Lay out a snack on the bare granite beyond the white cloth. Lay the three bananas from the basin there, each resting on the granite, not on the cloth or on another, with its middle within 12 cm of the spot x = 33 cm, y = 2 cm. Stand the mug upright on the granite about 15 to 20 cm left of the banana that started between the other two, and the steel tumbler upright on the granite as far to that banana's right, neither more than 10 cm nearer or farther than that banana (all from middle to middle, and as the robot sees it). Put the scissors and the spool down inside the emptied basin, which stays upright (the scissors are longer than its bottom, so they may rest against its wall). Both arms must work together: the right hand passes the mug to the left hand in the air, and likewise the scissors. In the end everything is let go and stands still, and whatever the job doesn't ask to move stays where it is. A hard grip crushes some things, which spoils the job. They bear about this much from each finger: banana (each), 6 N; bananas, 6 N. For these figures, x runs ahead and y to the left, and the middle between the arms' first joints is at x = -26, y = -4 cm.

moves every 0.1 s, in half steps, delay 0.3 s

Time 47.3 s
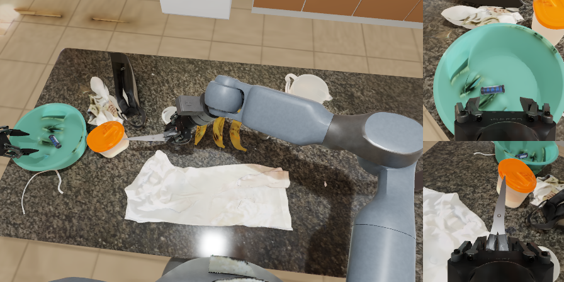C566 R461689339440580501478483596037e584611295 L347694337532588536559511420070e365613232

L635450504506522495500
L643462501504522498495
L643464501504522498500
L645472501504522498494
L647478503504522498500
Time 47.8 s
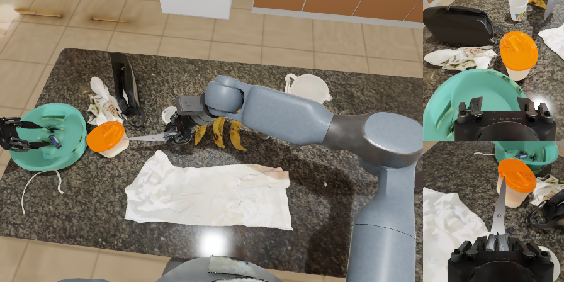C566 R461689339440580501478483596037e584611295 L372677335541585534547512412062e364618223

L649488500504524498494
L647498499504524496500
L644514495502522496490
L642522495502520498492
L640534495502522498494
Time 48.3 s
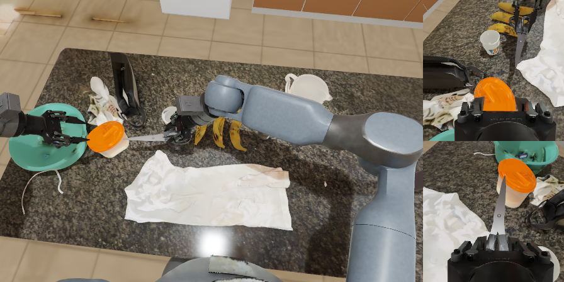C566 R461689339440580501478483596037e584611295 L408672335549582528531514406055e365618225

L636544496502522498500
L606556499500518498500
L581558502500514498500
L547552505
L531542505
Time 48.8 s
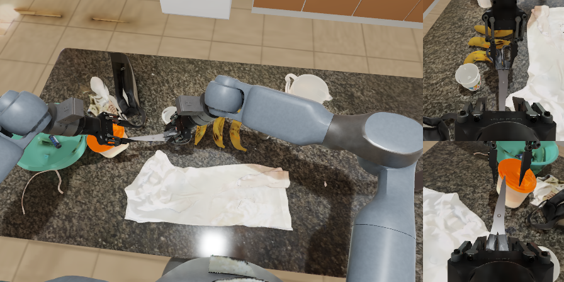C566 R461689339440580501478483596037e584611295 L442679336556580522515516402046e365611236

L514522503500500500460
L506508501500500500460
L502500502500500500466
L502500500500500500481
L502500500500500500481
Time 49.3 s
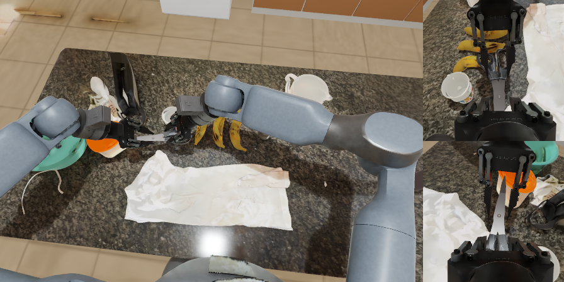C566 R461689338440580501478483596037e584611295 L451689337557580519511516402028e367608245

L502500500500500500481
R500500502500500500518
R500500502500500500518
R514480501500500500516
R530460499500500500506
R562448496498508502507 L479494496498496500490
R581452487496514504506 L457486490498490500490
